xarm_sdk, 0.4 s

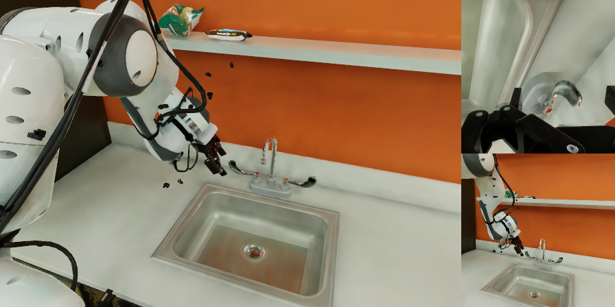R 702 -27 218, 37 -39 -84, 90 37 23, 88. Camera -86 -334 786, 80 29 -53, 34 -94 0
arm.set_servo_cartesian([702.4, -26.6, 217.6, 164.8, 29.1, 104.9])
arm.set_gripper_position(850)

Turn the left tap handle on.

arm.set_servo_cartesian([733.7, -43.8, 189.1, 163.6, 31.0, 104.4])
